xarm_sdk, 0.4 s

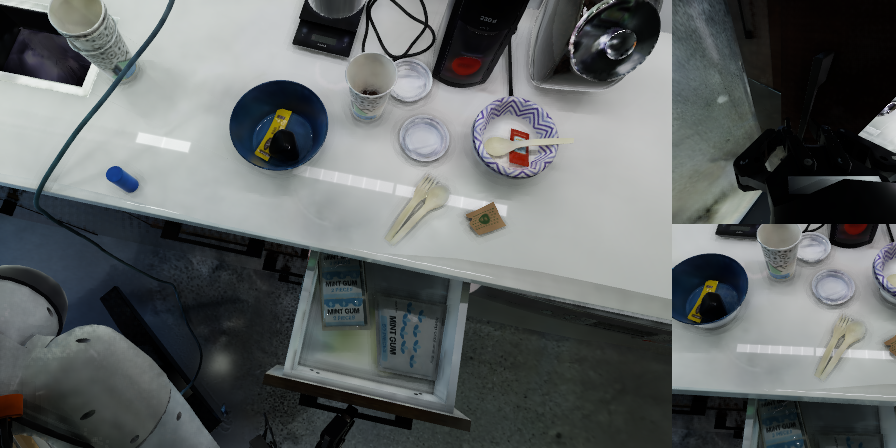R 477 -471 -121, 81 8 -58, 51 39 76, 34. Camera 575 -324 732, 16 18 -97, 74 -67 0
arm.set_servo_cartesian([477.4, -470.7, -121.1, 127.3, 15.9, 107.5])
arm.set_gripper_position(348)

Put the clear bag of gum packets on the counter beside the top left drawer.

arm.set_servo_cartesian([457.8, -474.0, -81.8, 139.2, 16.8, 121.2])
arm.set_gripper_position(347)
